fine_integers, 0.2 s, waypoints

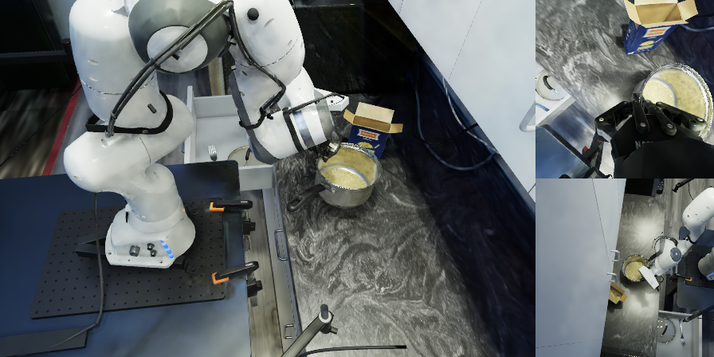R 440 159 110, 37 16 -91, 69 -71 16, 8. Camera 189 -567 869, 8 66 -75, 99 -13 0
44025,15867,11017,-28272,-12044,-6522,814

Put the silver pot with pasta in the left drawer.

35468,24477,11198,-25527,-15089,-6386,2
